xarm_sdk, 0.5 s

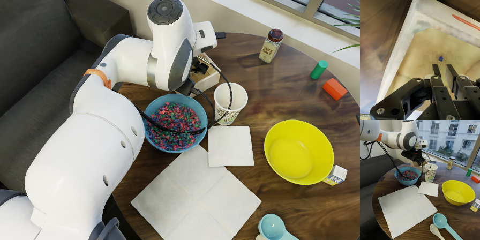R 784 260 37, 34 5 -94, -15 99 0, 15. Camera 353 -57 742, 35 29 -89, 65 -76 1
arm.set_servo_cartesian([784.3, 259.6, 37.2, -179.8, 20.2, -171.3])
arm.set_gripper_position(145)

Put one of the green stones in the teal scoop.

arm.set_servo_cartesian([723.0, 232.7, 105.9, -180.8, 28.1, -153.4])
arm.set_gripper_position(149)
